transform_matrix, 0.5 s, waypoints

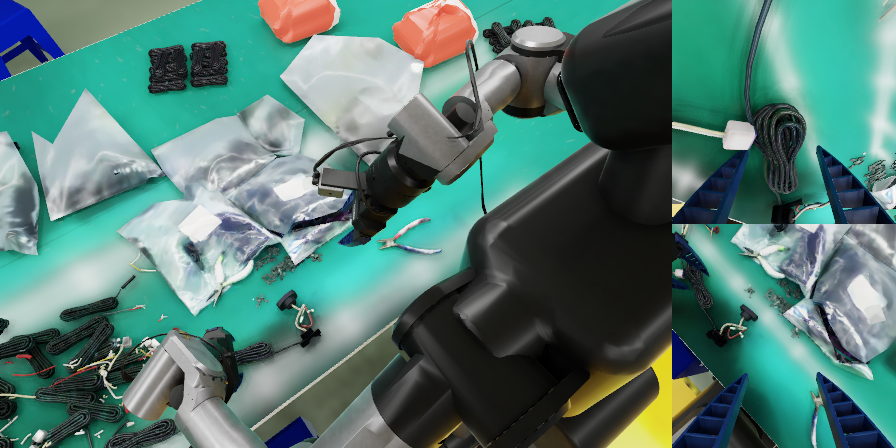R 315 123 235, 31 32 -90, 74 -67 2, 68. L 289 425 21, 15 -30 -94, 92 -31 24, 67. Camera -10 383 963, 40 -29 -87, -59 -81 0
right matrix: 0.593 0.744 0.307 0.315 0.674 -0.668 0.316 0.123 0.441 0.020 -0.898 0.235; gripper: 0.068
left matrix: 0.362 0.920 0.150 0.289 0.903 -0.306 -0.302 0.425 -0.232 0.245 -0.941 0.021; gripper: 0.067

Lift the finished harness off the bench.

right gripper: 0.067
left matrix: 0.359 0.924 0.133 0.289 0.907 -0.311 -0.286 0.424 -0.223 0.223 -0.949 0.018; gripper: 0.026
